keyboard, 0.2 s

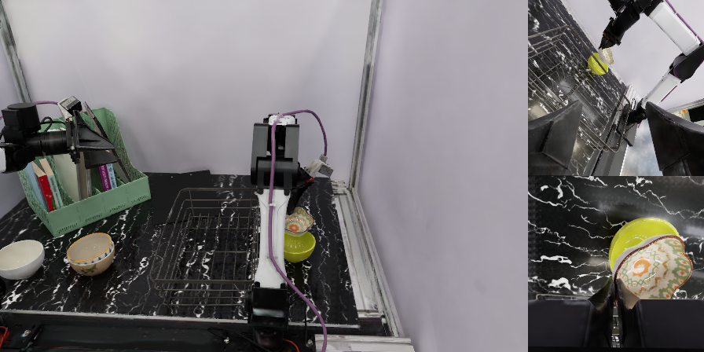R 77 608 906, 37 92 -9, 21 -17 -96, 5. L -380 406 864, 93 5 36, 27 -76 -59, 74. Camera 732, 0 48 88, 100 0 0

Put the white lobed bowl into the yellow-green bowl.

R> x5 L> x1
